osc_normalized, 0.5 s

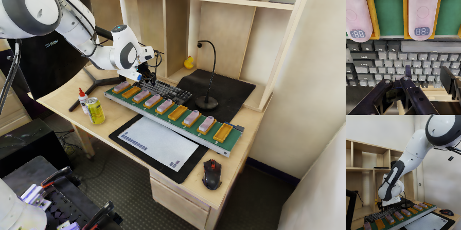R 766 178 93, 41 -3 -91, 4 100 -1, 46. Camera 86 -468 632, 62 45 -64, 58 -81 -1

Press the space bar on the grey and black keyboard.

[0.005, 0.000, -0.207, 0.000, 0.000, 0.000, -0.03]
